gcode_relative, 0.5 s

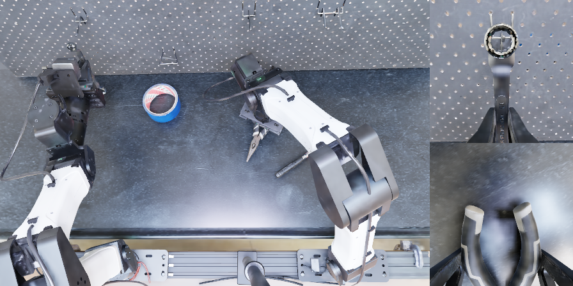R 353 -89 15, 12 -10 -99, -48 -88 3, 59. L 419 312 191, 99 0 -17, 0 -100 0, 11. Camera 55 -9 872, 26 5 -96, 0 -100 -6

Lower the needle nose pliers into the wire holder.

T1 G91 G1 X10.8 Y39.1 Z55.8 A-5.2 B-18.0 C14.0 S19.3
T2 G91 G1 X11.5 Y2.0 Z-2.6 A-0.1 B0.2 C0.2 S0.0
